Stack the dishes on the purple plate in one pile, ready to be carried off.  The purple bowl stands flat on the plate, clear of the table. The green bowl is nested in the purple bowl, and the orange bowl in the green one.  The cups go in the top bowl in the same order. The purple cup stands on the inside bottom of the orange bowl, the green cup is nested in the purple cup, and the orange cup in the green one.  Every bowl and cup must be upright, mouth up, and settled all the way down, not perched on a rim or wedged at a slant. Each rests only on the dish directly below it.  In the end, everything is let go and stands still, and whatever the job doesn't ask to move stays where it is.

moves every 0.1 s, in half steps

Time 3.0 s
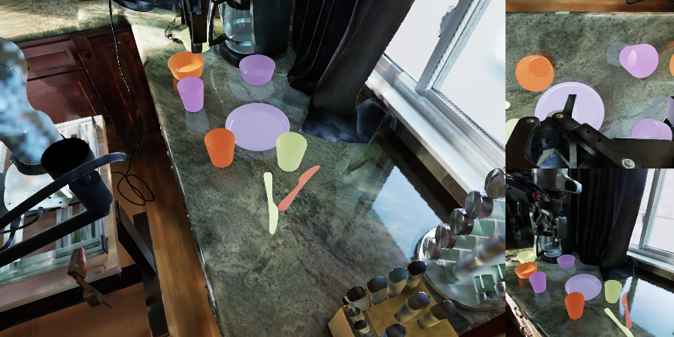C553 R466595410486598514469482593088e358520375

R511514515500500500460
R523526531500502500460
R547554561502506499460
R567576586503510498461
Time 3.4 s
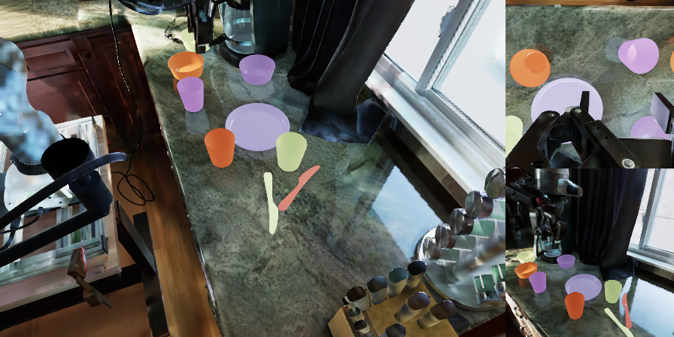C553 R469598414487598515469482593060e361520377

R583596607503518498471
R592608618505526497481
R598612624507532496491
R599612623507534496500
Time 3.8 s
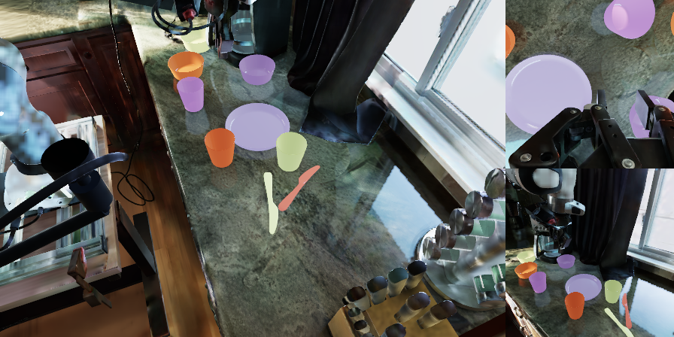C553 R481615431492598518479480596035e375520383

R599612623507536496500
R601610622509536495500
R598614621507534496500
R597618619508530498500
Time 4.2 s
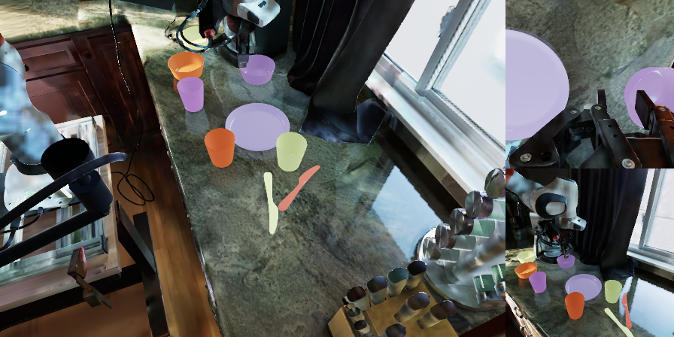C553 R493633448498597522493478597035e390524392

R582616600506522499500
R568612585504516500500
R548574555503510501500
R535536535503508501500
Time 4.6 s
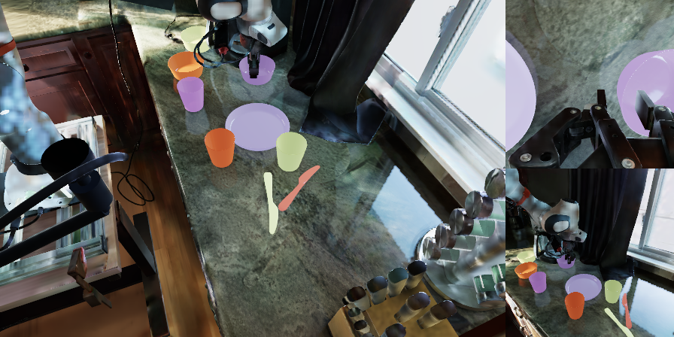C553 R501650458500597523499477597035e403530399

R525504520504506500500
R520486514503506498500
R513484511503506498500
R510488508
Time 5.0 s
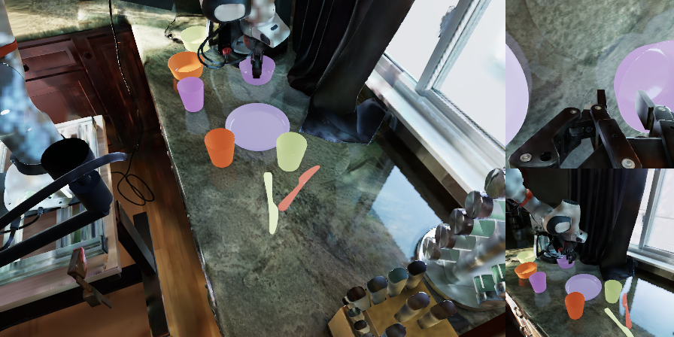C553 R503650460500597524500476597035e405531401

R506492506
R502496503
hold
hold
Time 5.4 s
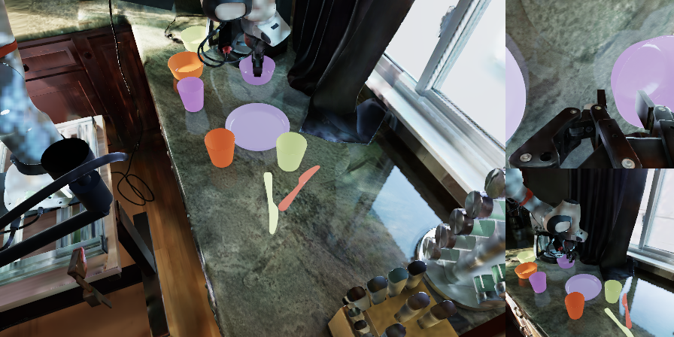C553 R503649460501597525502475597035e405531401

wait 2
R499514503
R499526505
R498540508
R498550508
R497550506
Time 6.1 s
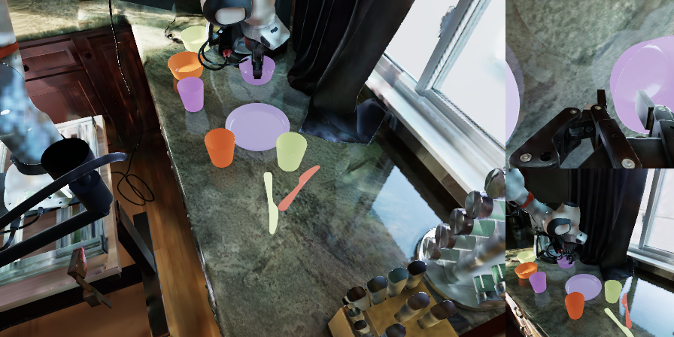C553 R503653462501597525503475597035e407533402

R499546505
R498530501
R498518501
R499510498500496500465
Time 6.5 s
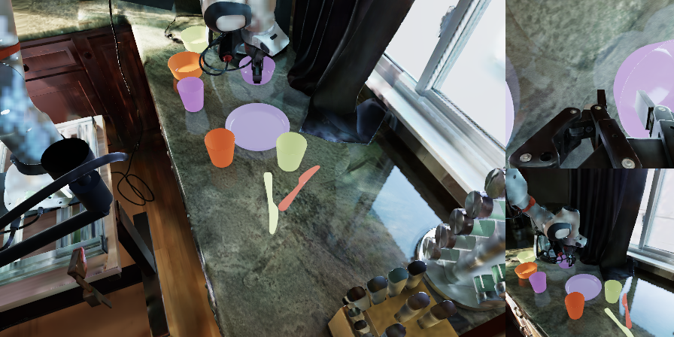C553 R503657462501597525503475597034e408534403

R499506498500496500465
R499506498500496500468
R499506498500496500479
R499506498500496500489
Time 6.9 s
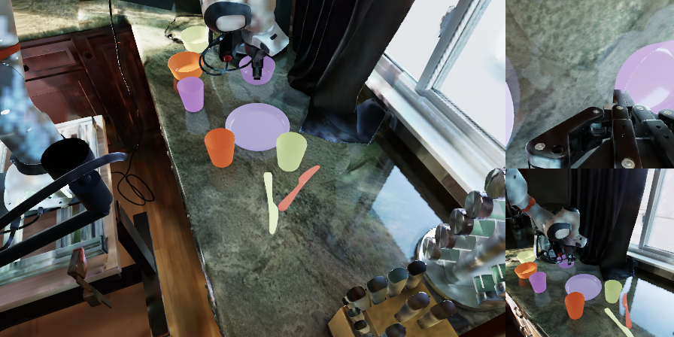C553 R503657463501597525503475597002e409534403

R499506498
R499506498
R499504498
R499504498
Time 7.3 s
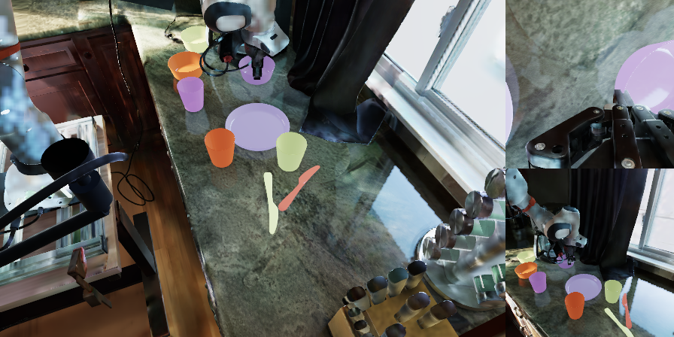C553 R503657463501597525502475597002e409534403

R499504498
R499504498
R499504498
R499484491
R503464485
R501442451
R501422418
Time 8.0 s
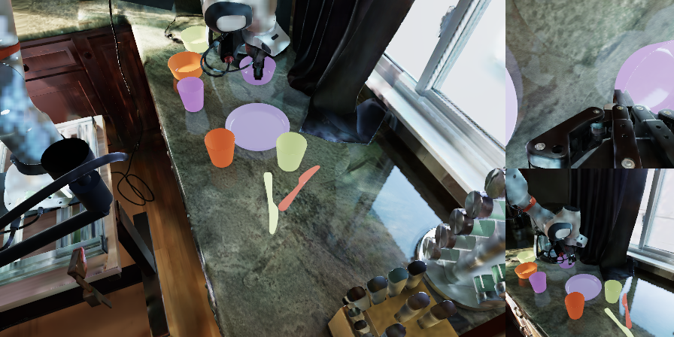C553 R504656462501597525501475597002e408534403

R496408377
R487404348
R477414330
R467426325
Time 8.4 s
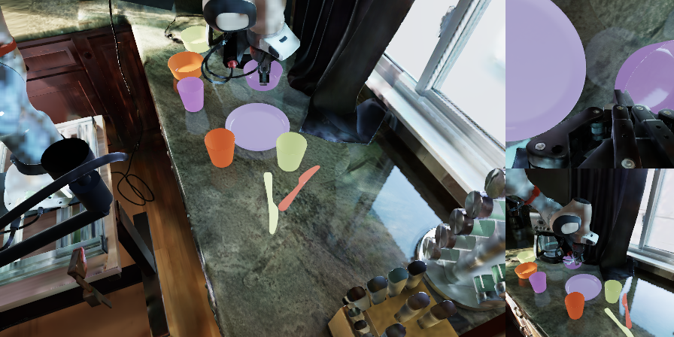C553 R508646439502597524502476597002e403529395

R464442327
R463454329
R465472340
R466486351
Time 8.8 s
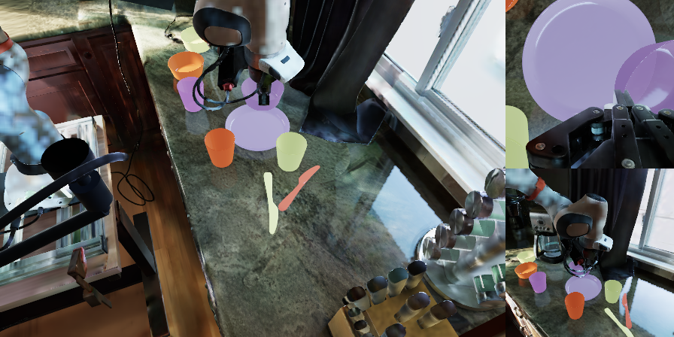C553 R506643412502597524502476597002e398526388

R469510388
R472528424
R477520465
R487508489
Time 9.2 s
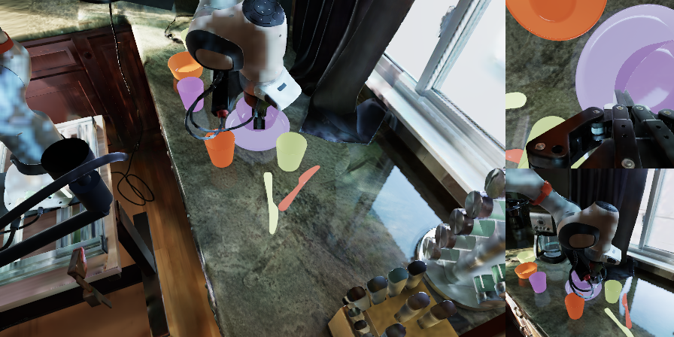C553 R503648399499597524501476597002e398526385

R496496500
R501490502
R501488502
R498488501
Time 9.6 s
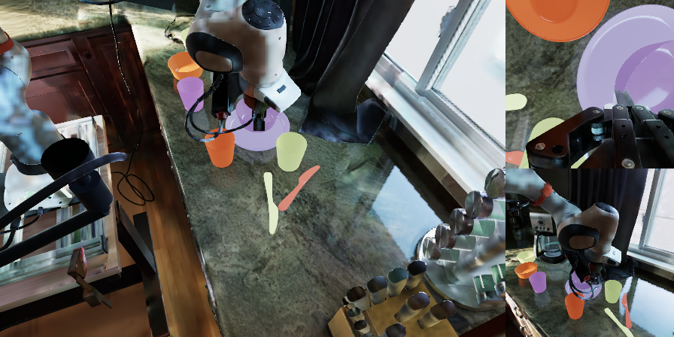C553 R503648399500597524501476597002e398526385

R497488502
R497488502
R494490501
R494494501
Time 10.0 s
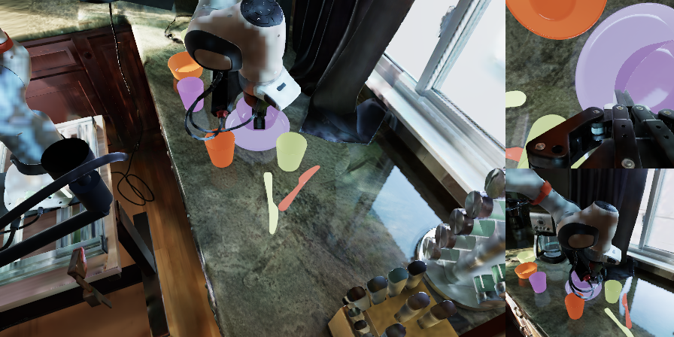C553 R503647400501597525501475597002e397525385

R494498501
R497500499
hold
hold
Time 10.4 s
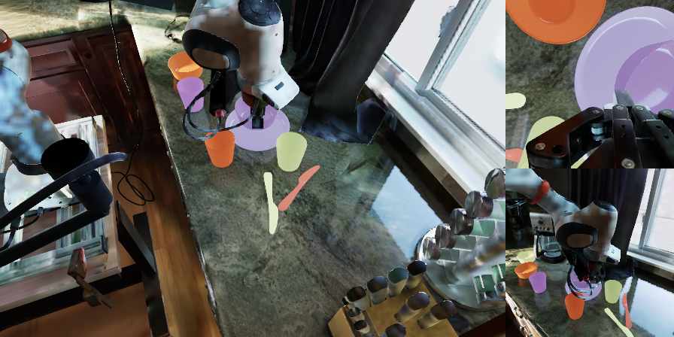C553 R502646400501597525501475597002e397525385

hold
R503516498
R505532497
R506546499
R508556498
R509554499
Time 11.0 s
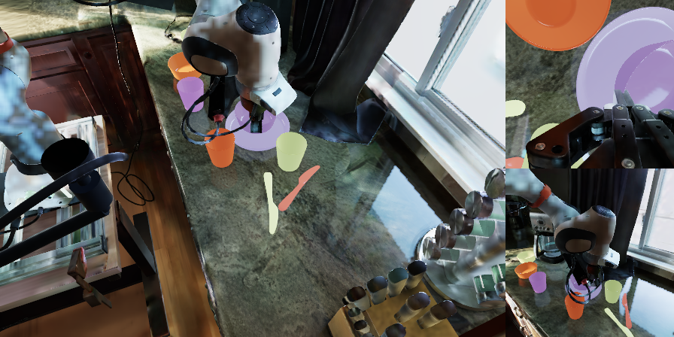C553 R502651400501597525503475597002e398526385

R511548498
R511534498
R511522498
R510514497
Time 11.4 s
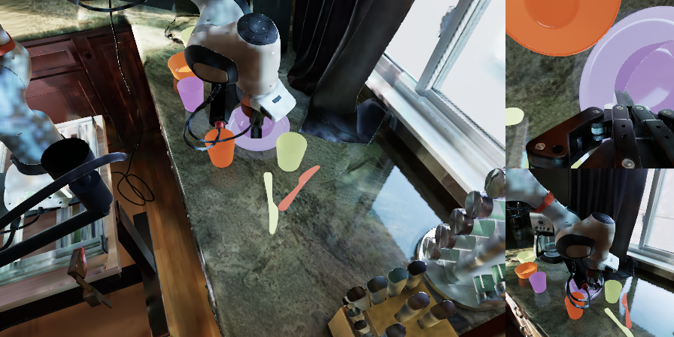C553 R502655400501597525503475597002e400527386

R511510498
R510508497
R511506498
R509504499500500500533
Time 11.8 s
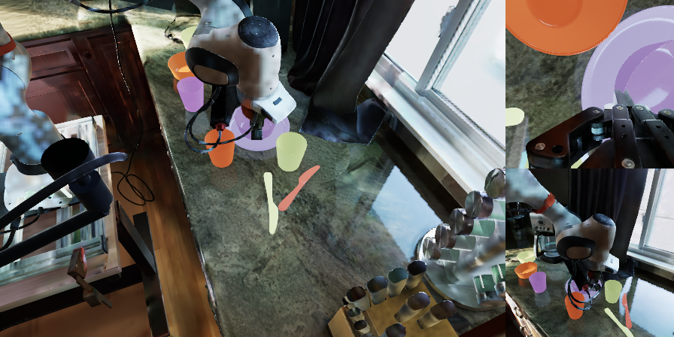C553 R502656399501597525502475597004e401527386

R509500499500500500533
R505500501500500500530
R503500501500500500520
R500500500500500500511
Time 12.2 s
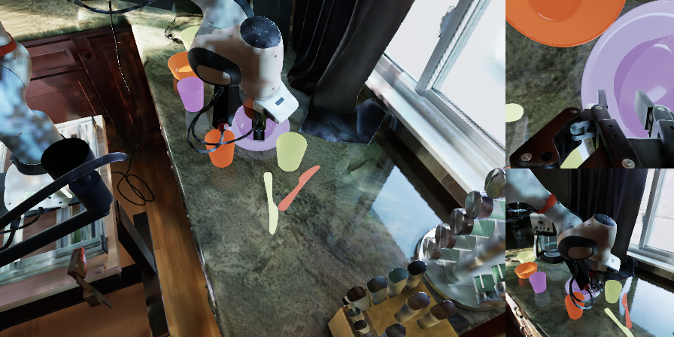C553 R503656399501597525502475597035e402527386

hold
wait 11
R497480502
R493460504
R468438521
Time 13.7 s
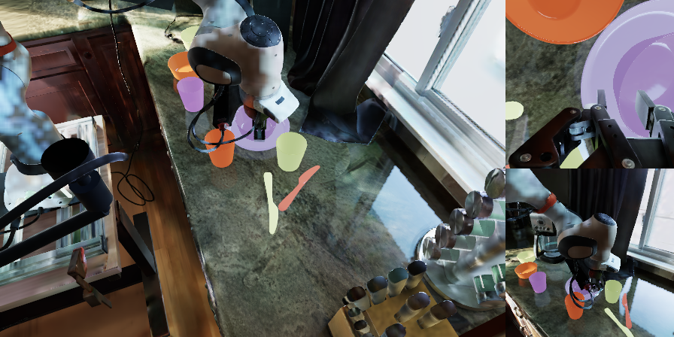C553 R504655399502597525501475597035e402527386

R442420539
R403412568495500503500
R372414591491500505500
R353422609489500504500
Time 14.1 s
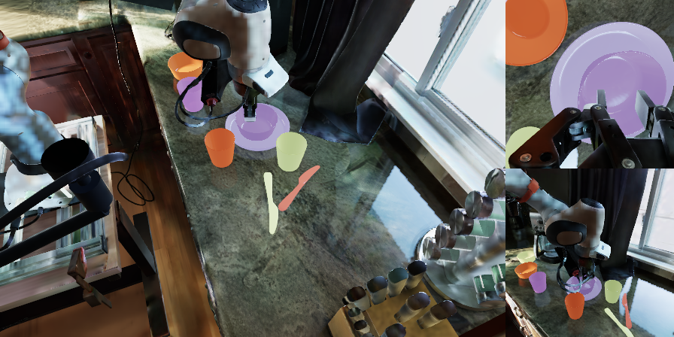C553 R496644410501597524499476597035e390523385

R348430616487500501500
R351440617484500500500
R357446616481500499500
R367452617479500500500
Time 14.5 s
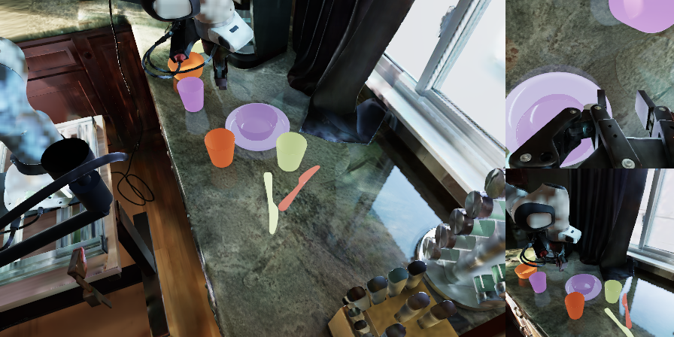C553 R477635431501598518497482598035e374520384

R374456617478500499500
R388460621477498500500
R396464623476498498500
R410468627474498499500
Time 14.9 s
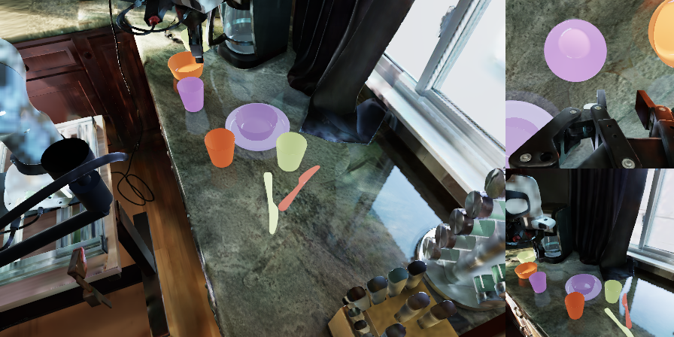C553 R460630453501600509492491599035e366519386

R423468633474500499500
R437470641474500499500
R449476650472500500500
R461484659472500500500
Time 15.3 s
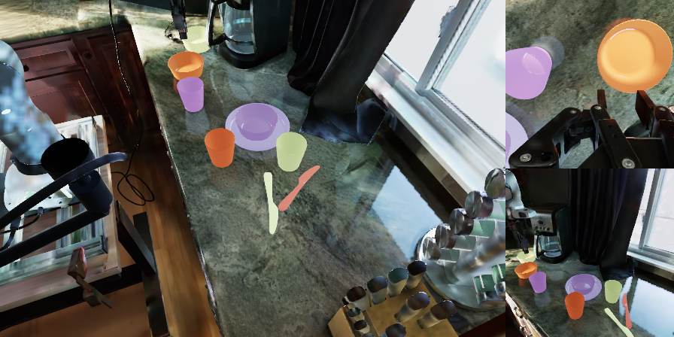C553 R448625474503600498489502599035e369520391

R470490668472500500500
R481498673475500501500
R488504678475500501500
R499516681478502501500
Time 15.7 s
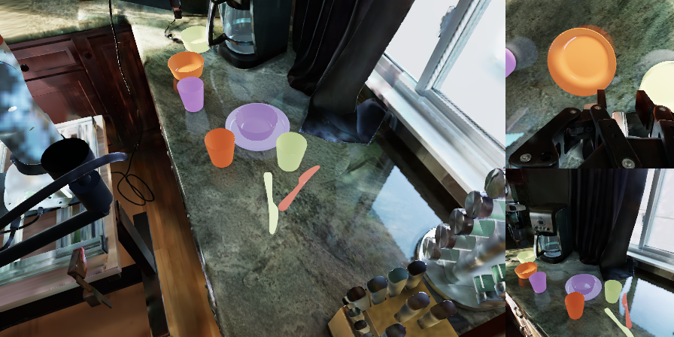C553 R441624499504599488485512598035e383525404

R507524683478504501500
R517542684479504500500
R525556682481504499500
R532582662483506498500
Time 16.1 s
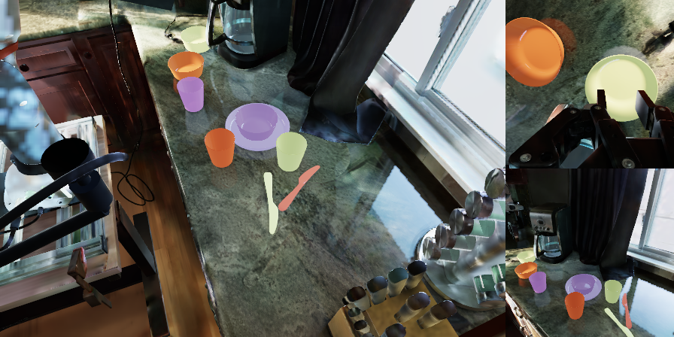C553 R441629524504598481481520596035e398539424

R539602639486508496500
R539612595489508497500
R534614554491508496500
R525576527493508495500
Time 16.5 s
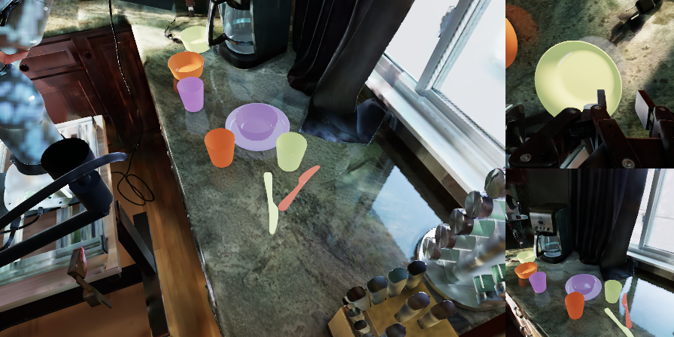C553 R444644536502597477481523596035e405557439

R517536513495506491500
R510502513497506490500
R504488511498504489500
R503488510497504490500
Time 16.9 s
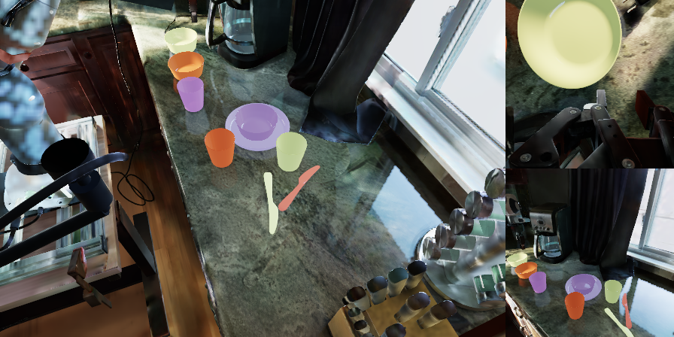C553 R446649538501597477482523596035e406561441

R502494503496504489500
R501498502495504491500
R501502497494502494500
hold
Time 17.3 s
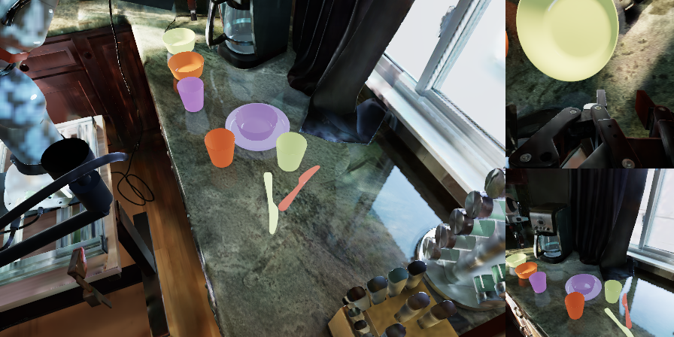C553 R446648538505597475485525596035e404561443

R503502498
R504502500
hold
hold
